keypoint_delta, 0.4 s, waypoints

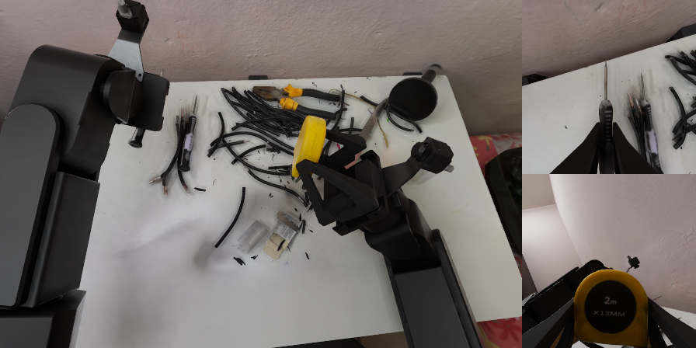R 84 297 143, -79 -45 41, 22 42 88, 62. L -130 395 255, 8 88 47, 98 1 -19, 12. Camera 459, 9 93 35, 100 -10 0

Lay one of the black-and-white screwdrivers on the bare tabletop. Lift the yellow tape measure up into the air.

R500500500509518535491483464 L426518510472500506496501494
